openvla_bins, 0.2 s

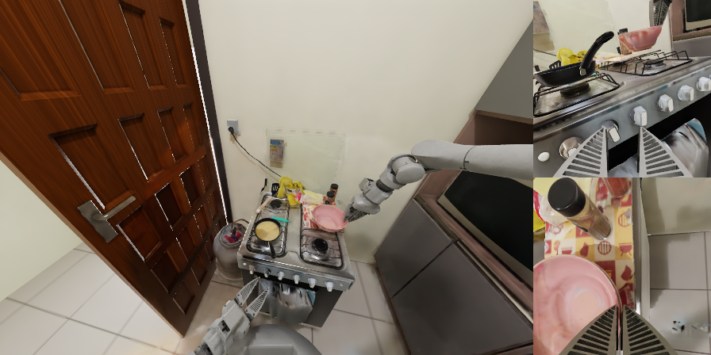R 377 199 727, -21 69 69, 95 32 -3, 4. L -20 431 610, 59 -22 77, 74 51 -42, 39. Base. Camera 665, 0 -85 -53

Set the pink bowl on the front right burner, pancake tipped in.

127 127 128 128 128 128 0 128 128 128 128 128 128 85 128 128 128
